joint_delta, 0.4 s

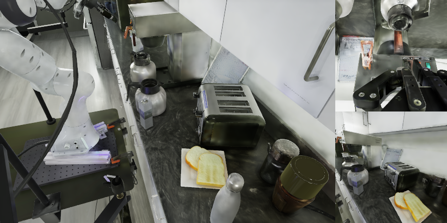R joints 60 -37 10 -139 -39 117 80, 263 365 401, 70 3 -71, -5 100 -1, 14. Camera 178 -796 737, 23 72 -65, 95 -31 0

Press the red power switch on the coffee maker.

R431637538542394555628486
